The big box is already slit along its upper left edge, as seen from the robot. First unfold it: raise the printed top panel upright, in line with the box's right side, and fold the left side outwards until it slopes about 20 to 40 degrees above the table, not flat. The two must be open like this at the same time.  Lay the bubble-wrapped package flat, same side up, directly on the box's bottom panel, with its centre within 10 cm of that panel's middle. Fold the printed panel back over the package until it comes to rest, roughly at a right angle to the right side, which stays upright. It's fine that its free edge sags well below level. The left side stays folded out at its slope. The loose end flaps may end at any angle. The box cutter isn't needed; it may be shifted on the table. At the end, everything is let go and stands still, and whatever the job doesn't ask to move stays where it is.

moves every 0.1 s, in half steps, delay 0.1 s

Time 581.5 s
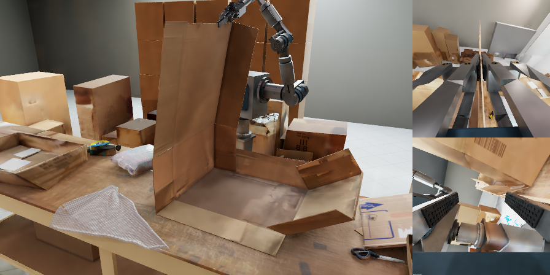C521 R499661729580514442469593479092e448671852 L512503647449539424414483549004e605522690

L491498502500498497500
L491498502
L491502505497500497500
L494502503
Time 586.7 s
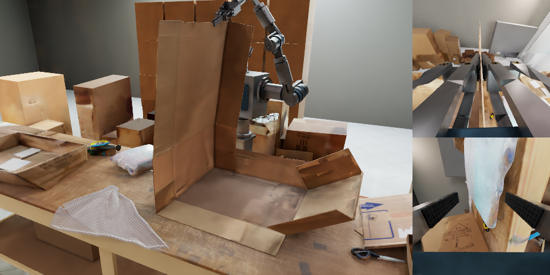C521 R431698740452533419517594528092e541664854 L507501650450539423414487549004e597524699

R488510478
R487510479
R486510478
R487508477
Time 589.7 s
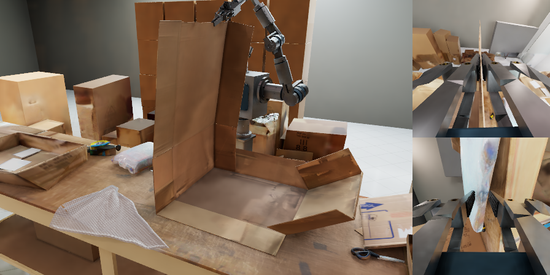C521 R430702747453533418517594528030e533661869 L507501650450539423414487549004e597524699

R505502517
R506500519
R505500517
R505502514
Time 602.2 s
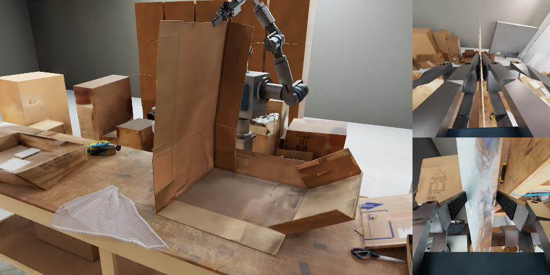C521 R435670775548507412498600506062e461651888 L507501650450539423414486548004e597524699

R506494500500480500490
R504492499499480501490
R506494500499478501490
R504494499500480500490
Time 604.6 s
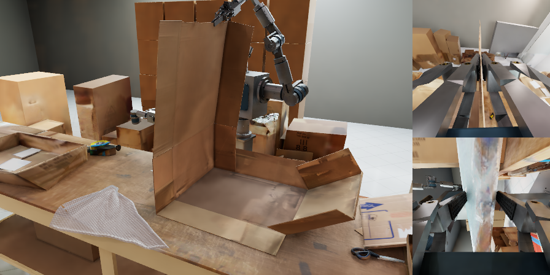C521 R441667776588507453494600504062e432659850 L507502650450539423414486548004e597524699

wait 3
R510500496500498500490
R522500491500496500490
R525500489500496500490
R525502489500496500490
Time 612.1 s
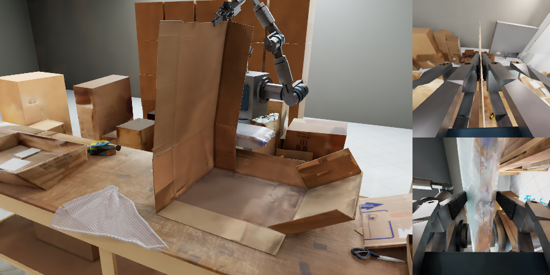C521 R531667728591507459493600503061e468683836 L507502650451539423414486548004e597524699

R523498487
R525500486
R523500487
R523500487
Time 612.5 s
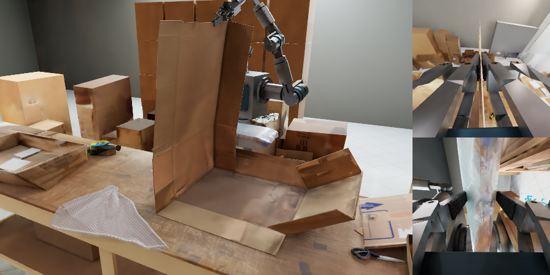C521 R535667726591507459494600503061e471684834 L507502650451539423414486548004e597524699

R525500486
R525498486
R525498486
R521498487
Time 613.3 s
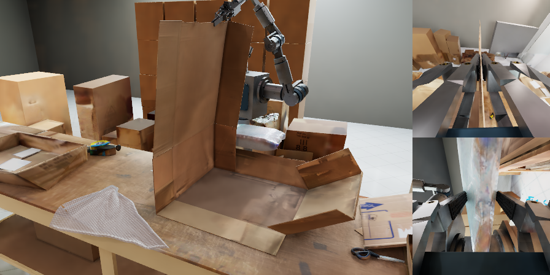C521 R545667720591507459493600502061e476686829 L507502650451539423414486548004e597524699

R525500486
R525498486
R525498486
R522500488
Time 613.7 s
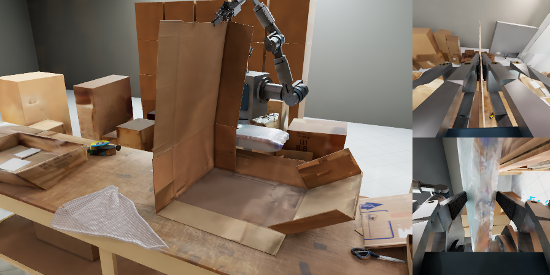C521 R551667717591507460493600503061e479686826 L507502650451539423414486548004e597524699

R521498487
R522498486
R523498484
R523498484
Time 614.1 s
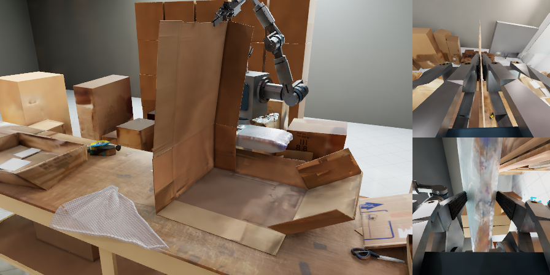C521 R556667714591507460494600503061e482687823 L507502650451539423414486548004e597524699

R523498484
R525498486
R525498486
R521498487
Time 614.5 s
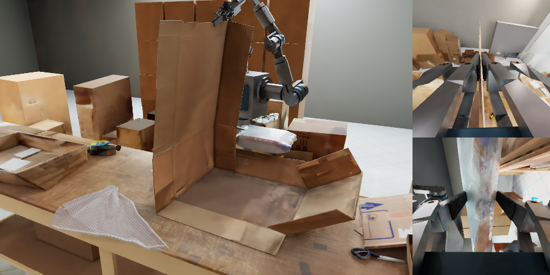C521 R561667711591507460494600503061e485687821 L507502650451539423414486548004e597524699

R519496485499502499490
R521494484
R522496483
R521496481500500497490
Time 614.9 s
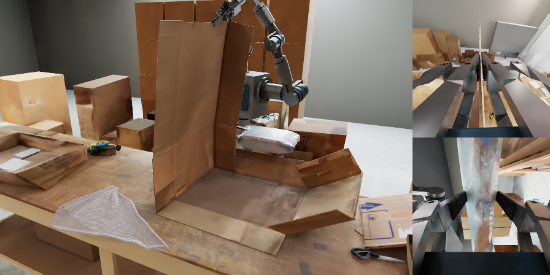C521 R565666708591506459494600502061e487687818 L507502650451539423414486548004e597524699

R521496481
R522494483
R522494483499502499490
R519496485
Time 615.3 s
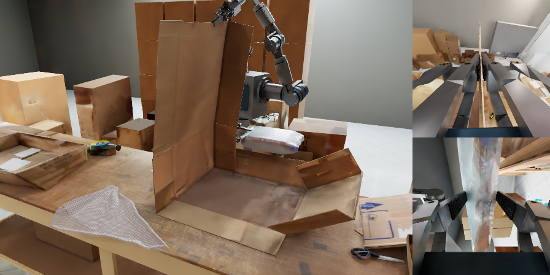C521 R570666704591505458495600502061e490686815 L507502650451539423414486548004e597524699

R518496484
R521494481
R521494481499500499490
R521494481497502497490e522498488
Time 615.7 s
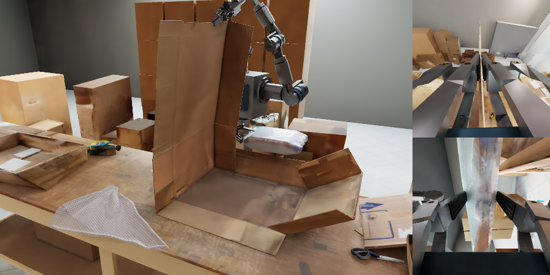C521 R574665701591504458496600502061e493686812 L507502650451539423414486548004e597524699

R521494481
R521494481
R521494481499500499490
R518494484
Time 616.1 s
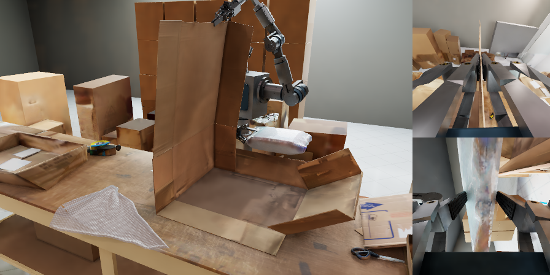C521 R579664696590503457497600501061e497685809 L507502650451539423414486548004e597524699

R514494479500504497490
R513494475499506499490
R513494475499506499490e498498491
R511494477499506499490e493498490
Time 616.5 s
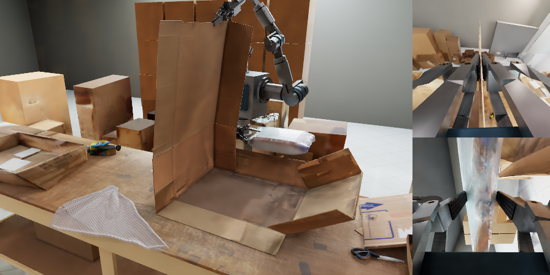C521 R582663692589501455498600500061e499684807 L507502650451539423414486548004e597524699

R510494475499506499490
R511494474
R511494474499504499490
R508494479499506499490
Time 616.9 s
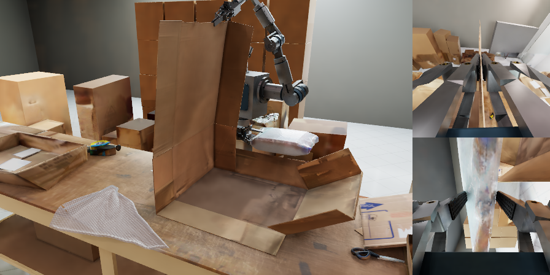C521 R584662687587500451500600499061e500684805 L507502650451539423414486548004e597524699

R503494479500508497490e492500497
R498494474499508499490e488500495
R497496473499508499490
R496494471499510499490
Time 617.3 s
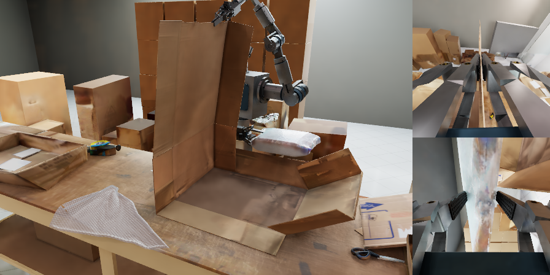C521 R584661681584499446501600499061e500684804 L507502650451539423414486548004e597524699

R497494473499510499490
R497494473499510499490e493500495
R496494471500510500490e489500494
R497496481500508500490
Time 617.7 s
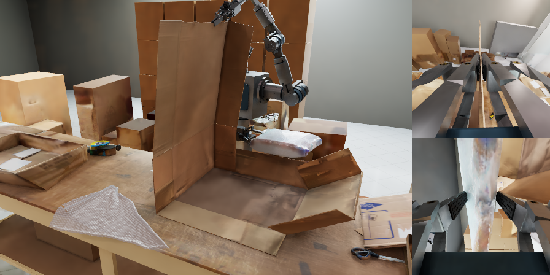C521 R584660675580497440502600498061e501684804 L507502650451539423414486548004e597524699

R497494481499508499490
R496494474499508499490e495498494
R496494471500510500490e492498491
R494496473500510500490
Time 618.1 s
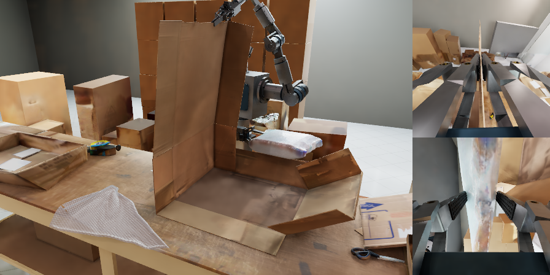C521 R583659670576497435502600498061e501683803 L507502650451539423414486548004e597524699

R494496473499510499490
R496494474499510499490
R496494474499510499490e493498490
R497496481500506500490e482500489
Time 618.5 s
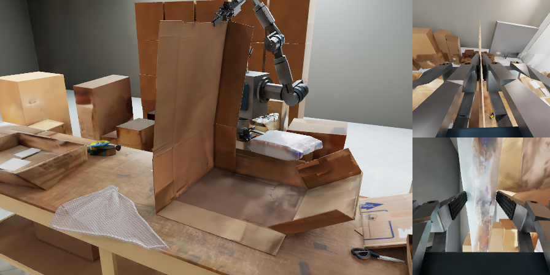C521 R581658664571496429503600497061e503683802 L507502650451539423414486548004e597524699

R497498481499506501490
R496500474499510501490
R496500474503510500490
R496500474503508500490e487496482
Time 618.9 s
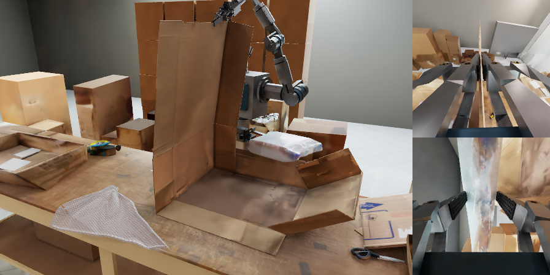C521 R580658659566496425502600497061e502682799 L507502650451539423414486548004e597524699

R496500471499508501490e483496481
R493498471499508501490
R494498473500510500490
R497498476500508500490
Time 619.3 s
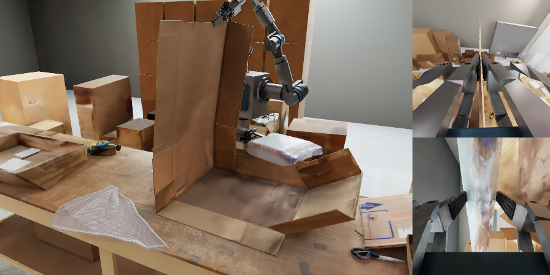C521 R579658653561497421501600497061e502681797 L507502650451539423414486548004e597524699

R496502477501508501490e494494484
R493504474503510503490e492494483
R492504473501510504490
R493504474501508501490
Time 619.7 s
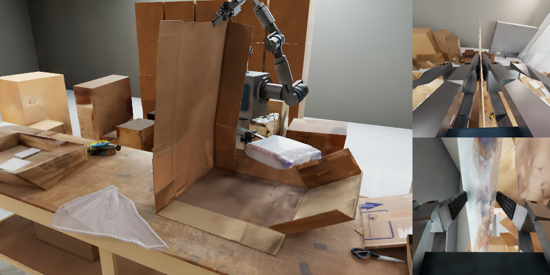C521 R578660648556499417500600499061e503680794 L507502650451539423414486548004e597524699

R493504474503508500490
R494504473501510501490
R494504473501510501490e512492489
R495500483501506501490e499496487
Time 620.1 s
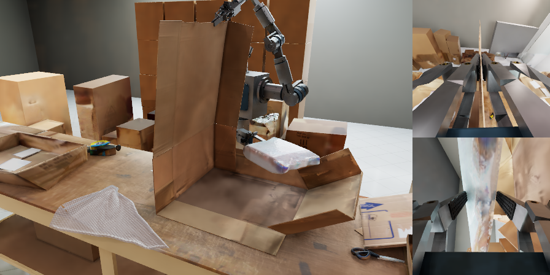C521 R577661642550501413500600500061e508679793 L507502650451539423414486548004e597524699

R489506488503506503490
R485514486504510502490
R482516486506512503490
R484516488506510503490
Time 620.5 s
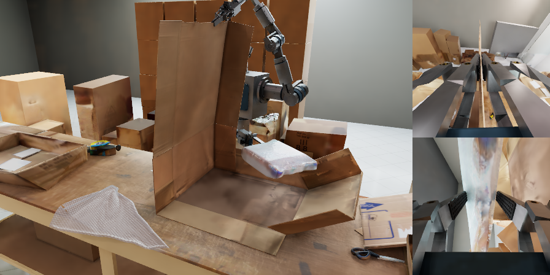C521 R574663639545504411498600503061e512677792 L507502650451539423414486548004e597524699

R484516488506510503490e507496499
R484514488506510503490
R482516489504510504490
R481518490506510503490
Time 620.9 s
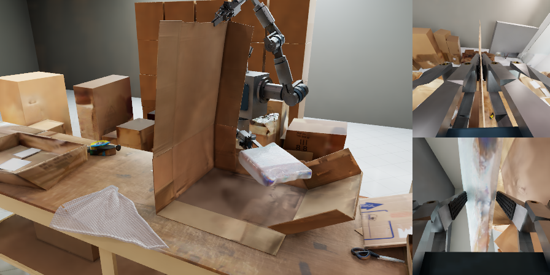C521 R570668636537510407498600509061e515676793 L507502650451539423414486548004e597524699

R482518492505510506490
R482516492505510506490
R481516493505510506490
R481516493505510506490
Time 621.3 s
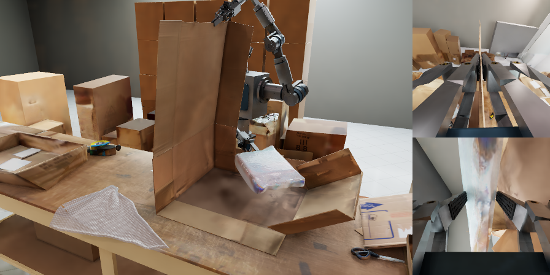C521 R566672635530515406497599515061e514676791 L507502650451539423414486548004e597524699

R483518496504508504490
R483520499505508506490
R483520502507508502490
R482518500507506505490
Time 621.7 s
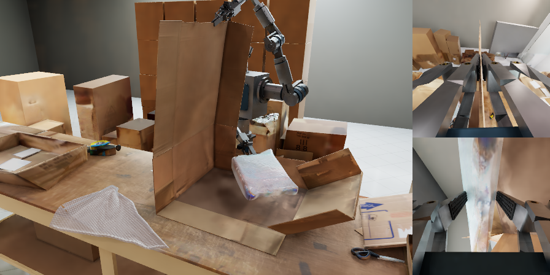C521 R563677635523520405496598520061e512676790 L507502650451539423414486548004e597524699

R484520501507508502490
R484520501506508503490
R487514501504506504490
R493516501504504502490
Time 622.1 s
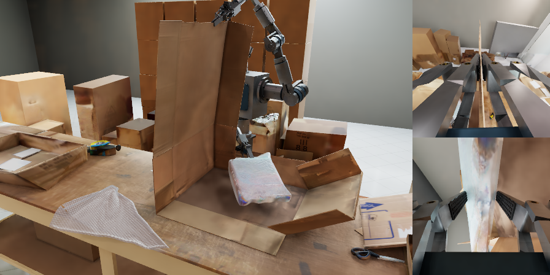C521 R559681635518526405496597526061e511676789 L507502650451539423414486548004e597524699

R494520500506502503490
R494524500506502503490
R494524500504502502490
R496524501506502500490
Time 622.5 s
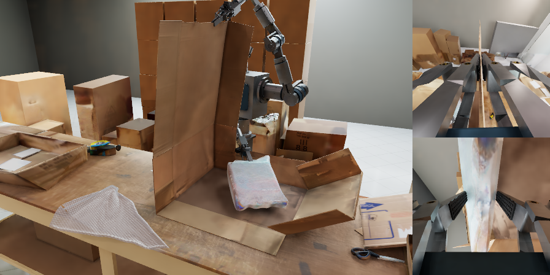C521 R558687635515531406495595530061e509676787 L507502650451539423414486548004e597524699

R496524501
R496520498504500502490
R496518498504502502490
R497512500
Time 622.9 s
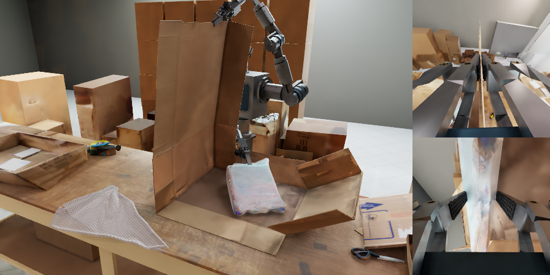C521 R557691635514533407496594533061e508676786 L507502650451539423414486548004e597524699

R499512501503500503490
R500516500
R499516499501500501490
R500514500503500500490
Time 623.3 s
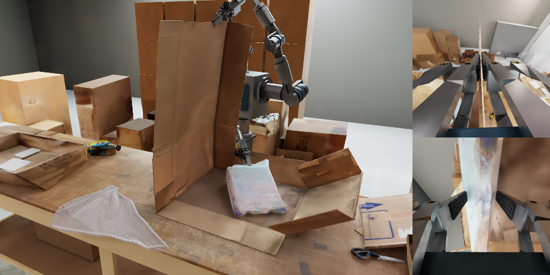C521 R557693635514534407495594534061e507675785 L507502650451539423414486548004e597524699

R500514500
R497512500501500501490
R497512500504500502490
R500510500503500500460
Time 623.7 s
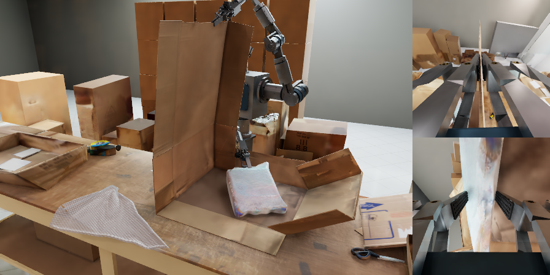C521 R557695635514536408495593535057e506675784 L507502650451539423414486548004e597524699

R499508501501500501460
R499508501501500501460
R499508499
R499508499
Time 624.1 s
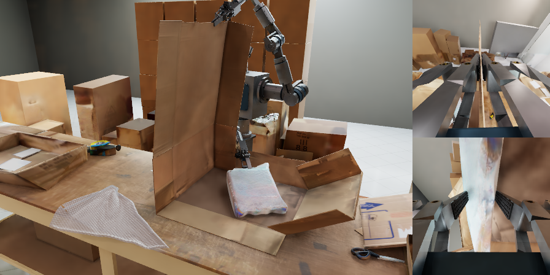C521 R557696635514537408495593536057e505674783 L507502650451539423414486548004e597524699

R500506500
R499506501
R497506500
R500506500501500501490
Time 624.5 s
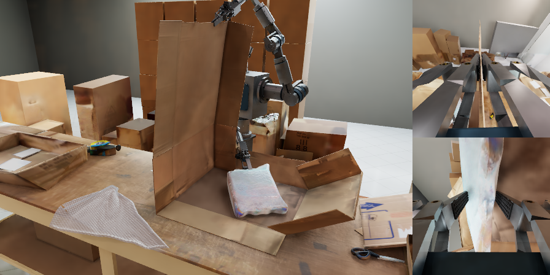C521 R558697635514537408496593536057e505674783 L507502650451539423414486548004e597524699

R500506500
R497506500
R499506501501500501490
R500506500
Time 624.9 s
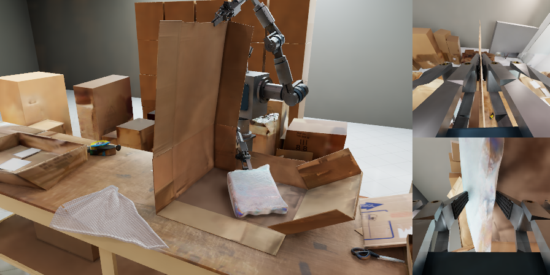C521 R558698635514537408496593537056e504674783 L507502650451539423414486548004e597524699

R500508500
R499506501501498501490
R499506501
R497506500
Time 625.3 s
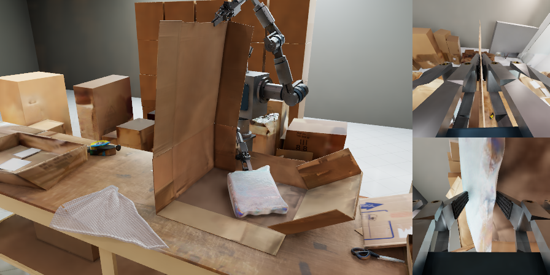C521 R558699635515538409496592538056e504674782 L507502650451539423414486548004e597524699

R499502499500500503538
R499502499500500503538
R499502501501500501533
R500498500500500500514
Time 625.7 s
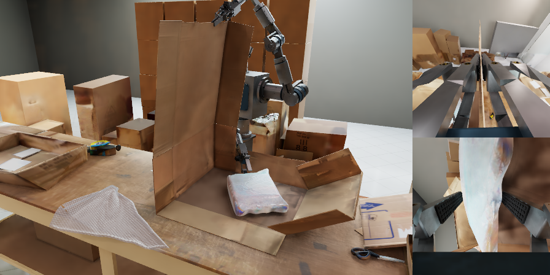C521 R557702635514540409494592539085e503674782 L507502650451539423414486548004e597524699

hold
hold
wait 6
R505494509 L510502496
R512490516 L520504490503502503500
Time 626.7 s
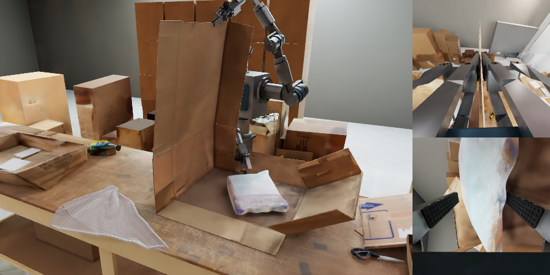C521 R557701636514539409494592539092e503674782 L507502650450539423414486548004e598524698

R515488519501498499500 L525504486503502506500
R515486519 L525502486
R515486519500498500500e519508521 L523502487503500503500
R515488519e523508522 L525504486504500504500
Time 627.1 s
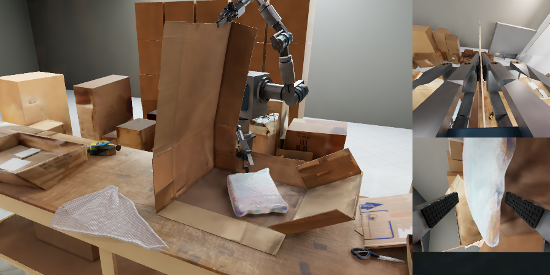C521 R561697640515540409493592539092e505675784 L512503647449539423414482548004e608521690

R515488519501498499500 L525504486501500504500
R513488518 L523502487501500504500
R512484511497496500500 L522504488501500504500
R511478503494494500500 L523506487501500504500
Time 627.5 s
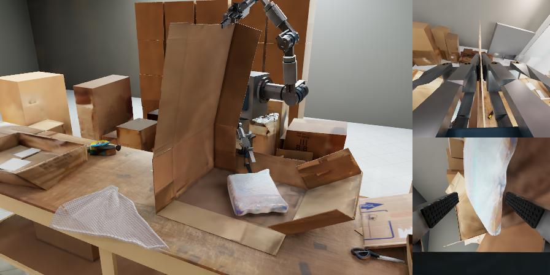C521 R564694643517539410493592539092e507676787 L517504645448539424415479548004e614521685

R510476499493494498500e502504511 L525506486503502503500
R511478498493494498500e505506512 L525504486504502504500
R511478501493494495500 L523506487
R511478501493494498500 L523506487501500504500
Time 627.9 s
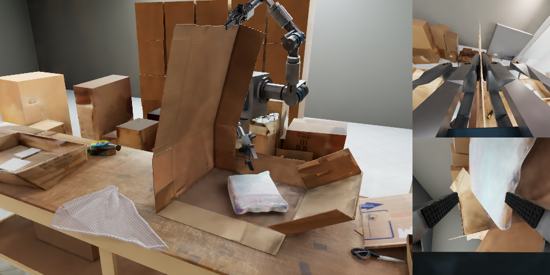C521 R566689643522534409493594534092e506677788 L522505642446539425416475548004e620521680

R510478499493494498500 L523504487503500506500
R510478499493496498500 L522504488
R510478499493496498500e503502506 L522506488501500504500
R511478498493494498500 L523508487503500506500
